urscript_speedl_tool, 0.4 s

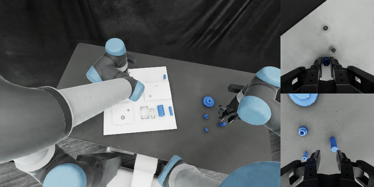R 411 665 138, -1 96 -26, 98 -4 -20, 31. L -97 727 374, 0 100 0, 87 0 -50, 15. Camera 758, 0 93 37, 100 0 0

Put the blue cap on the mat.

speedl(in_tool([0.000, 0.000, 0.000, 0.00, 0.00, 0.00]), a=5) # right
rq_move(162) # right
speedl(in_tool([-0.001, 0.000, -0.030, 0.00, 0.00, 0.00]), a=5) # left
rq_move(254) # left
